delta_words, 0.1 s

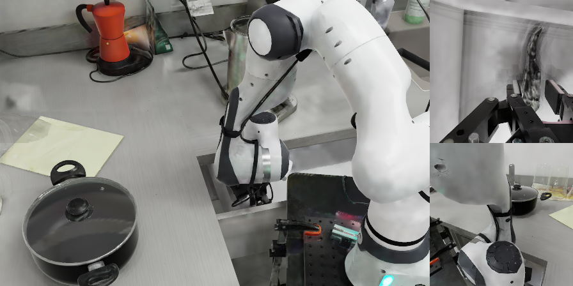R 120 1154 1002, 0 100 0, -39 0 92, 34. Camera 991, 0 67 74, 100 0 0

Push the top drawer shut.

R up 2 near 2 tipaway 0
